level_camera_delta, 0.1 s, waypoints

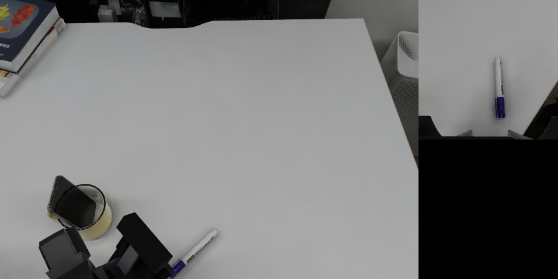R -109 704 138, 50 72 48, 68 2 -73, 50. Camera 771, 0 86 52, 100 -1 0

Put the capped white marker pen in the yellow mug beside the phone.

R516505491501496493501
